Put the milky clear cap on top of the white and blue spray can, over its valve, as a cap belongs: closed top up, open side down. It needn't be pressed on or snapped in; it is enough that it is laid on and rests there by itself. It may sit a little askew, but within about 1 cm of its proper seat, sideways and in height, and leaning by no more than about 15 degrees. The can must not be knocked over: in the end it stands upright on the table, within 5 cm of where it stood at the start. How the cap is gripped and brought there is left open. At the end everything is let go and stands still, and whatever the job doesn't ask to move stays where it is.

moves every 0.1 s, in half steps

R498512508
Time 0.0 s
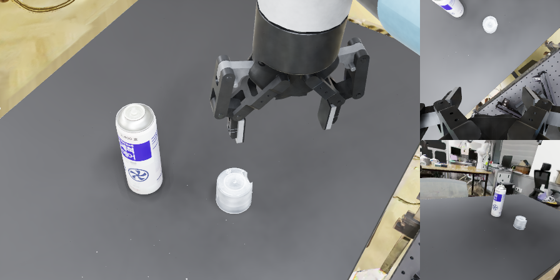C551 R519613341499600499598501520085

R497524516
R490558540
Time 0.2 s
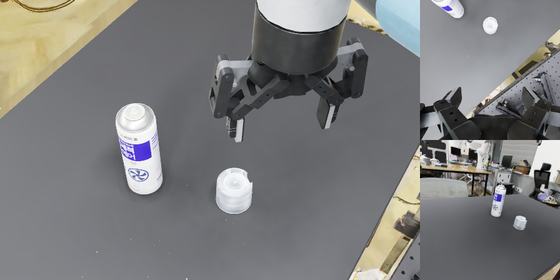C551 R519613342499600500598501520085

R487592560
R482628580
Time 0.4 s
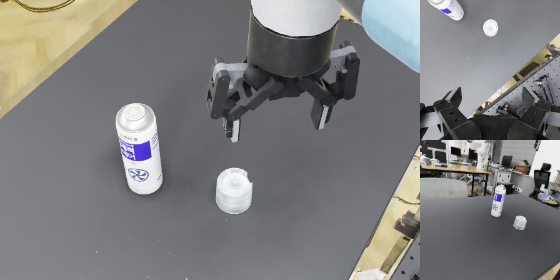C551 R518618345499600500598501520085

R478654596
R478672602
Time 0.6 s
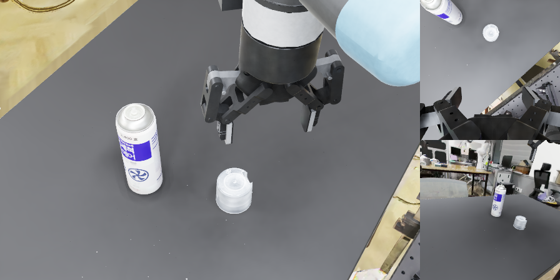C551 R516626351499600500598501520085

R478682607
R478690605
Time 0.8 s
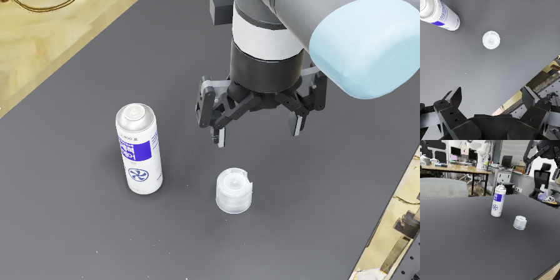C551 R515637358499600500598501520085

R479694603499500497500
R481696595
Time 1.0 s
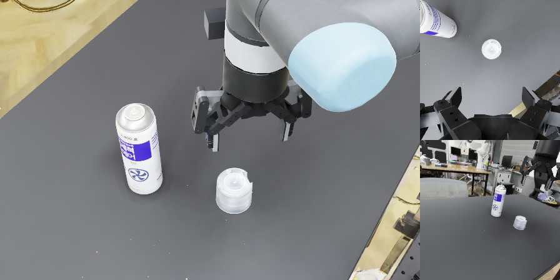C551 R513648365499600500598501520085

R483698587
R489684570
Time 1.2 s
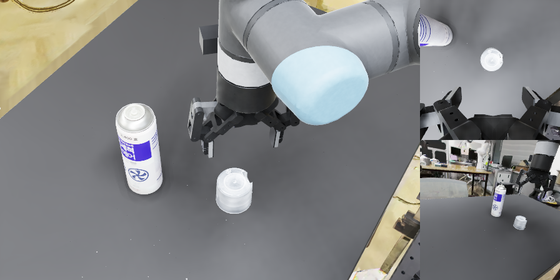C551 R512659370499600500598501520085

R492668554
R497634534
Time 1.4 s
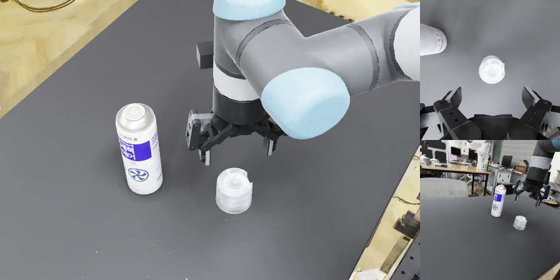C551 R511670374499600500598501520085

R499604520
R502568510
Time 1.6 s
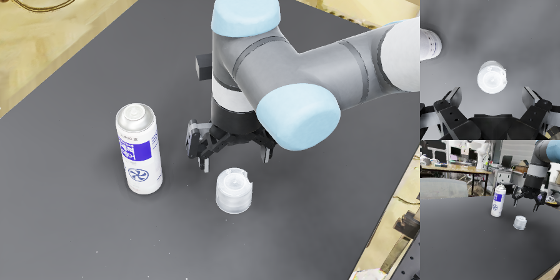C551 R511676376499600500598501520085

R504542502
R503524499
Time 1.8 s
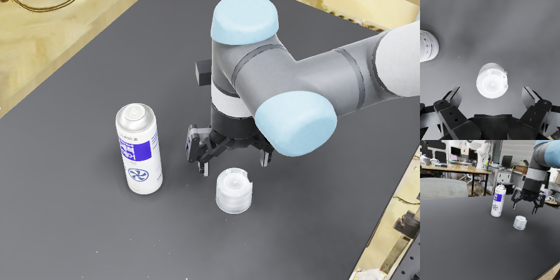C551 R510679376499600500598500520085

R504514497
R504510495
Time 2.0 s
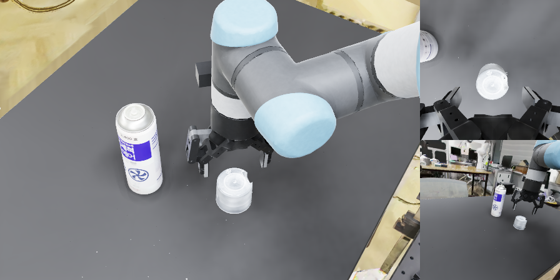C551 R510679377499600500598500520085

R504508495
R504506495
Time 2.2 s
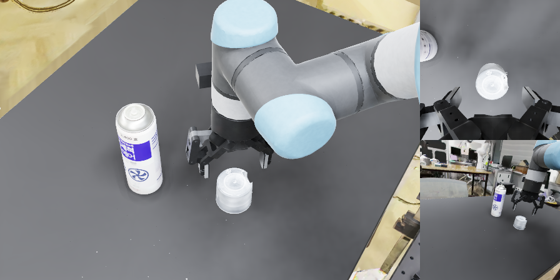C551 R511680376500600500598500520085

R504504497
hold
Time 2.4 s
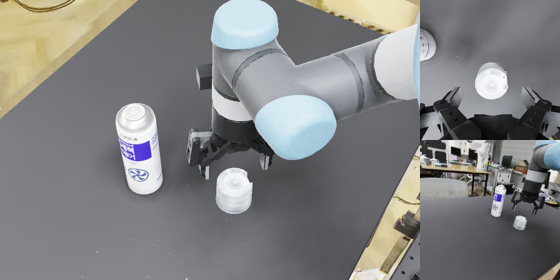C551 R511680376500600500598500520085

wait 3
R500510500
R503520499
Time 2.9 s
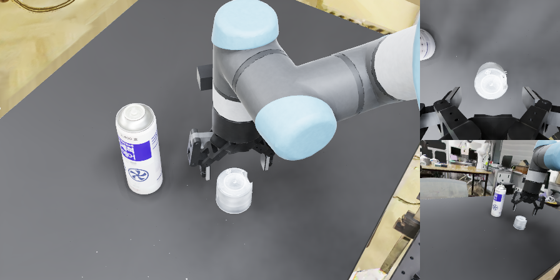C551 R511681376500600500598500520085

R503548499
R503570499
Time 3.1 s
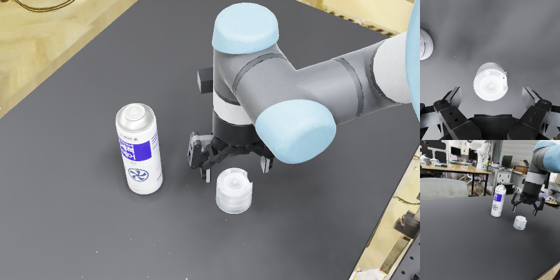C551 R511683376500600500598500520085

R500582500
R500584500
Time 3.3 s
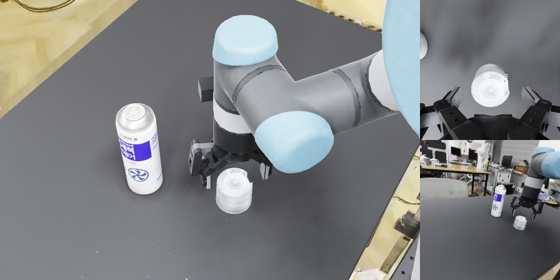C551 R511688376500600500598500520085

R500570500
R500554500
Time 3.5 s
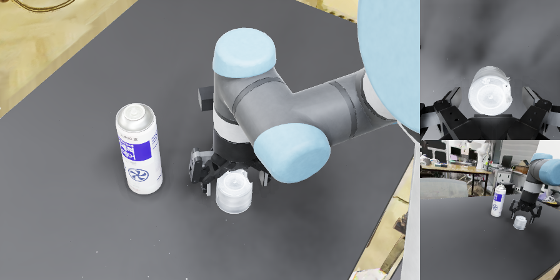C551 R511692376500600500598500520085

R500536500
R500520500
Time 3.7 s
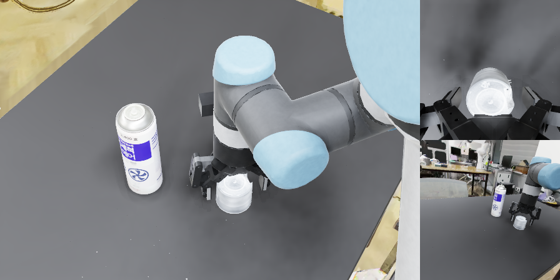C551 R511695376500600500598500520085

R500510500
hold
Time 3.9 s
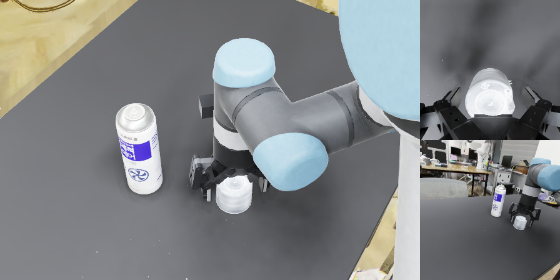C551 R511696376500600500598500520085

R500500500500500500460
R500500500500500500460
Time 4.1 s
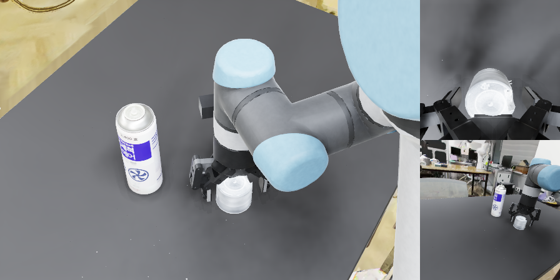C551 R511696376500600500598500520085

R500498500500500500460
hold
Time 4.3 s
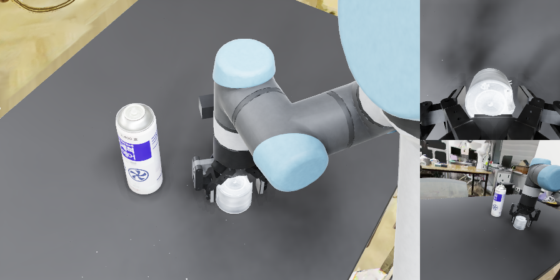C551 R511696376500600500598500520067

R500498500500500500460
R500498500500500500460
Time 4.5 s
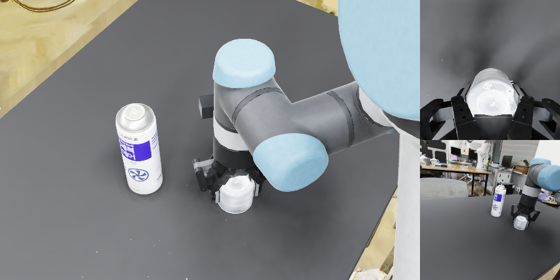C551 R511696376500600500598500520055

R500498500500500500460
R500498500500500500460
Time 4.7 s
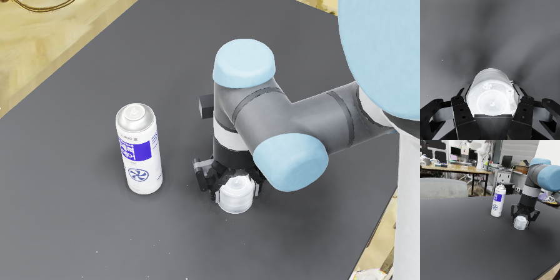C551 R511696376500600500598500520055

R500484500500500500460
R500468500
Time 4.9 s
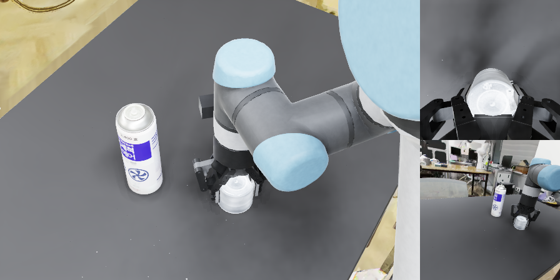C551 R512695376500600499598500520055

R499422502
R496380503
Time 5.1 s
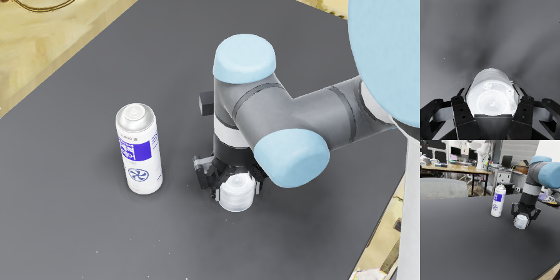C551 R512692376500600499598500520055

R494336504
R491304505
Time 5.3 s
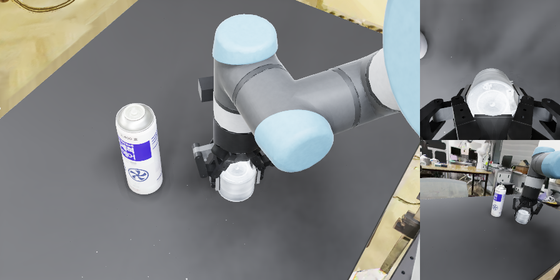C551 R511684376500600499598500520055

R478286505
R465278508
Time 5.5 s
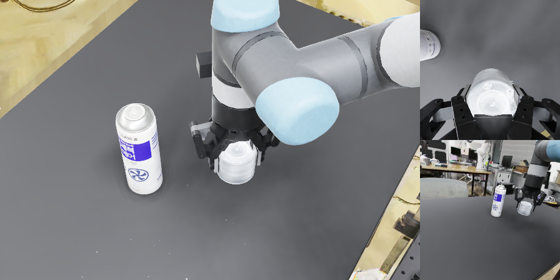C551 R511671376500600499598500520055

R429292515
R394308522
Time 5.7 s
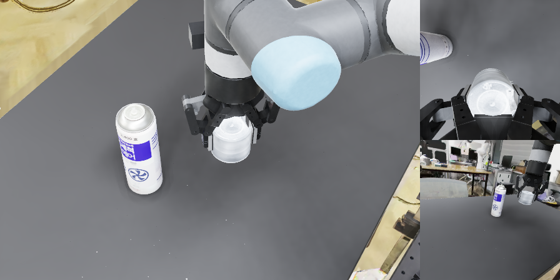C551 R507659377500600499598500520055

R355354530
R324392538
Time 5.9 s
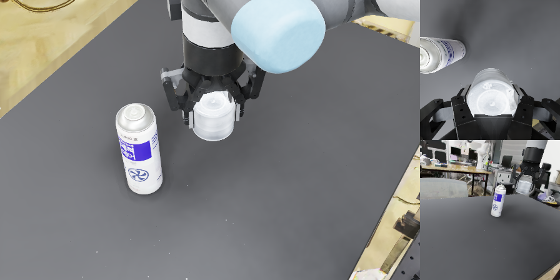C551 R500649379500600499598500519055

R322436539
R327466537
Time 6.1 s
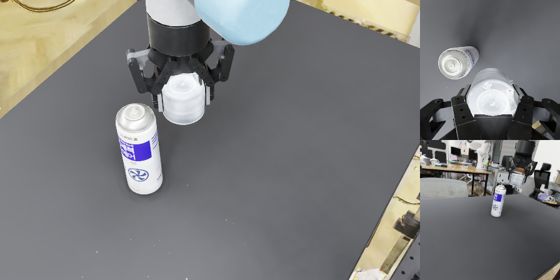C551 R489645382500600499598500519055

R360486528
R390496521
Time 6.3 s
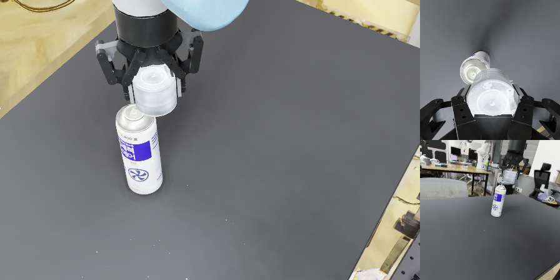C551 R480644384500600499598500519055

R428500512
R455500505
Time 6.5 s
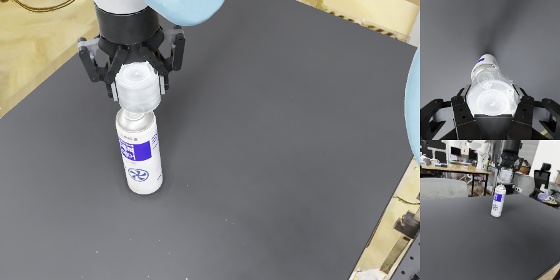C551 R475644385500600500598500519055

R475500501
R485500499
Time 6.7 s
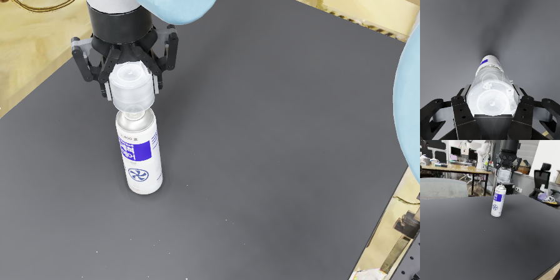C551 R473644385500600500598500520055

R492498498
hold
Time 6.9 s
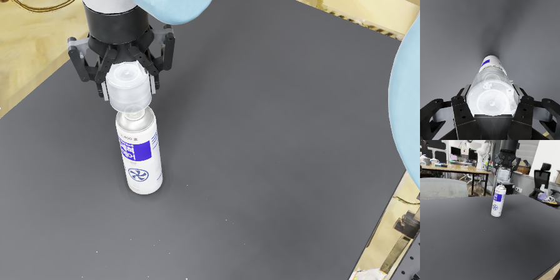C551 R472644385500600500598500520055

hold
hold
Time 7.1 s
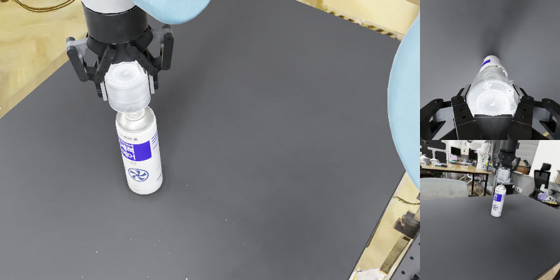C551 R472644385500600499598500520055

R504500500
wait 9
R500514500
R502530501
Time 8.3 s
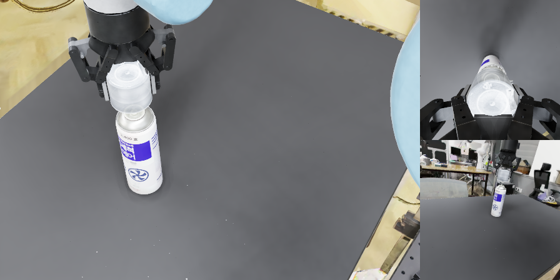C551 R473644385500600500598500520055

R502548501
R502566501
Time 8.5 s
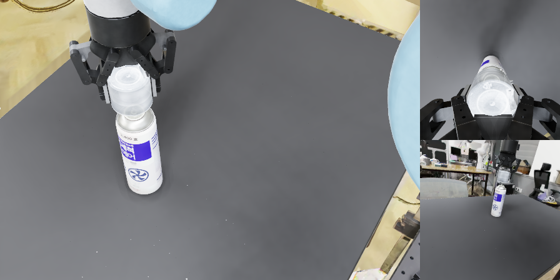C551 R473646385500600500598500520055

R501564498
R501558498
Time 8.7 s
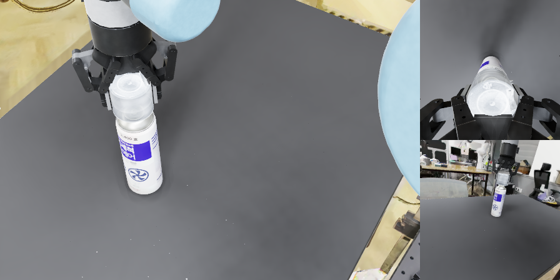C551 R473650385500600500598500520055

R501548498
R501540498
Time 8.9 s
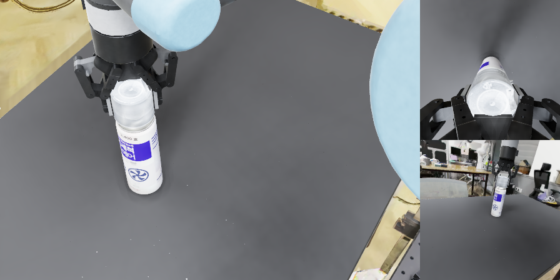C551 R473652385500600500598500520055

R500530500
R500522500
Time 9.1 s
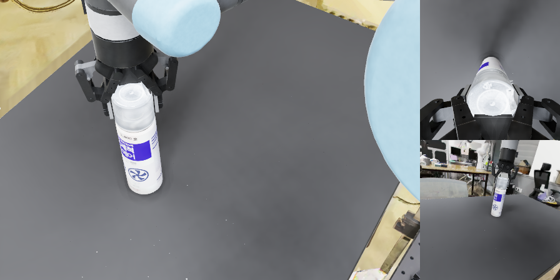C551 R473654385500600500598500520055

R500516500
R500512500
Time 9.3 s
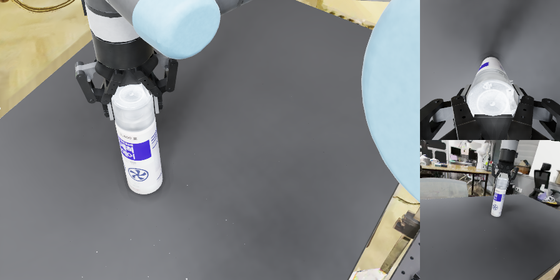C551 R473654385500600500598500520055

R501510498
R501508498
